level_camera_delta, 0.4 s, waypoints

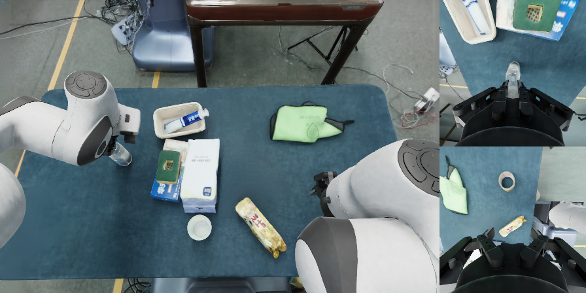R 213 566 71, 0 100 -1, 5 -1 -100, 85. L -336 689 302, -26 96 6, 1 7 -100, 20. Camera 876, -1 92 38, 100 1 0

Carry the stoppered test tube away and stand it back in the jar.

L520367485499500499480
